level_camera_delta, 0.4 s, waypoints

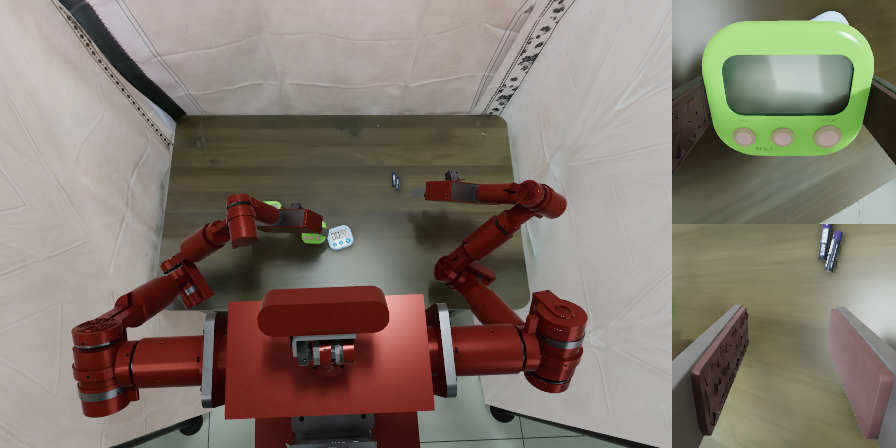R 214 1046 414, -52 80 32, 85 51 12, 38. L -70 1118 334, 45 89 6, 88 -44 -16, 68. Camera 1202, -1 95 30, 100 1 0

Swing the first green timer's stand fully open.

R479491509510488503500 L505492509507511493486
